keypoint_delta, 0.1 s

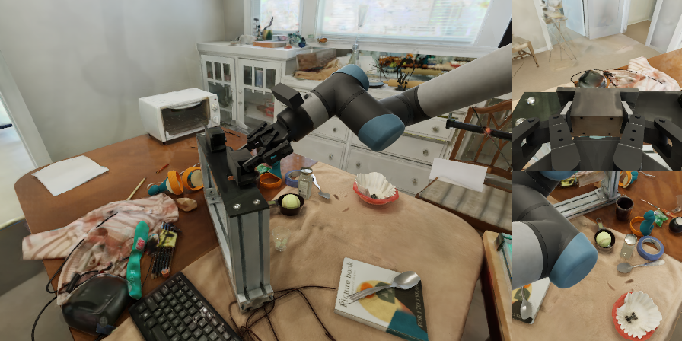R -25 273 507, -82 50 -29, -33 1 94, 51. Camera 579, -1 51 86, 100 2 0

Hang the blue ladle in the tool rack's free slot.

R482502495486500539512500463
